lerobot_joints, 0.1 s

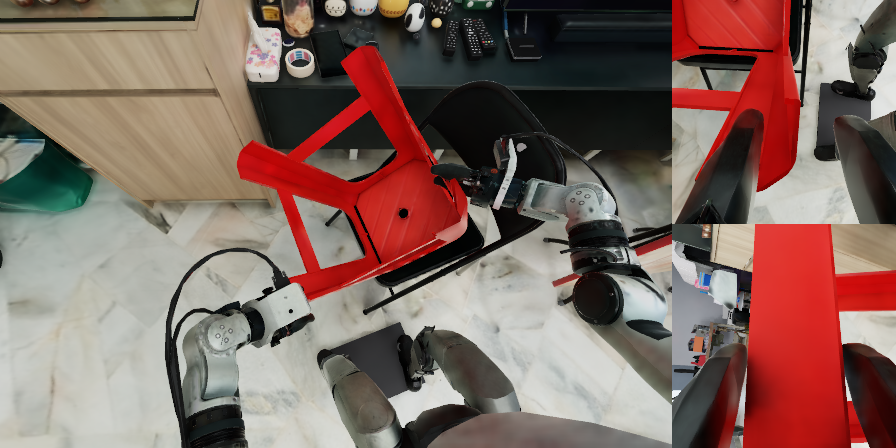R joints -40 -21 -33 48 34 64 35, 406 -137 405, 69 67 -28, 2 -40 -92, 48. L joints -29 51 -37 35 -14 -14 -68, 284 169 341, 12 -66 -74, -99 -10 -7, 39. Camera 210 140 888, 34 -13 -93, -34 -94 1
{"right_j1.pos": -40.0, "right_j2.pos": -21.4, "right_j3.pos": -32.8, "right_j4.pos": 47.5, "right_j5.pos": 33.5, "right_j6.pos": 63.7, "right_j7.pos": 35.3, "right_grip.pos": 63, "left_j1.pos": -29.2, "left_j2.pos": 51.0, "left_j3.pos": -37.0, "left_j4.pos": 34.5, "left_j5.pos": -14.3, "left_j6.pos": -13.7, "left_j7.pos": -67.6, "left_grip.pos": 52}

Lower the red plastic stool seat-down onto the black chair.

{"right_j1.pos": -40.3, "right_j2.pos": -21.6, "right_j3.pos": -32.7, "right_j4.pos": 47.9, "right_j5.pos": 33.4, "right_j6.pos": 64.3, "right_j7.pos": 34.7, "right_grip.pos": 2, "left_j1.pos": -29.3, "left_j2.pos": 50.1, "left_j3.pos": -37.8, "left_j4.pos": 34.6, "left_j5.pos": -13.1, "left_j6.pos": -13.6, "left_j7.pos": -66.7, "left_grip.pos": 45}
